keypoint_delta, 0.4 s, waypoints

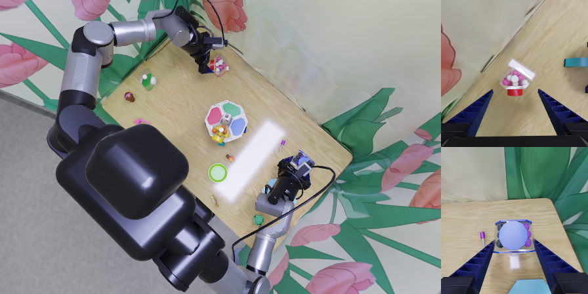R 330 1163 77, 52 62 59, 74 2 -67, 82. L -27 1149 520, 50 86 -3, -5 0 -100, 102. Camera 1235, 0 99 13, 100 0 0

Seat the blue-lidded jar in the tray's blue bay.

R464394554507537447423557484 L500500500499501496500500505
